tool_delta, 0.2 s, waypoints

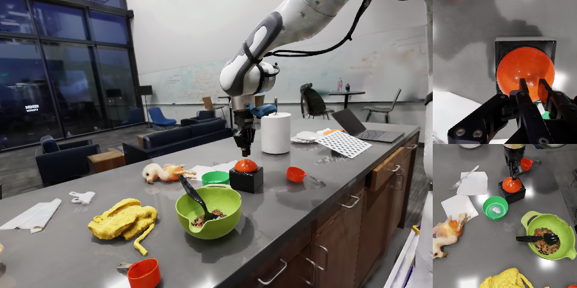R 97 253 797, 2 100 -2, -57 0 -82, 21. Camera 397, -2 25 97, 100 8 0

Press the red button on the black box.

R496500513500498498480
